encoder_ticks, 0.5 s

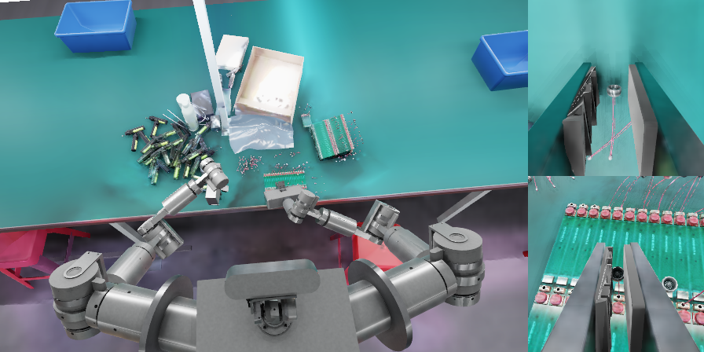R joints 135 -81 -144 -82 -5 80 58, 529 -76 55, 77 14 -62, 14 -99 -4, 6. L joints 40 85 -39 -62 -35 102 41, 516 204 14, 0 0 -100, -99 14 0, 15. Camera -105 10 1381, 46 -2 -89, -8 -100 -2
3579,1121,408,1115,1987,2961,2708,6,2502,3019,1601,1338,1647,3206,2513,15

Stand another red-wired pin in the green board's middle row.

3578,1124,408,1113,1991,2961,2706,21,2502,3019,1601,1339,1648,3206,2511,9
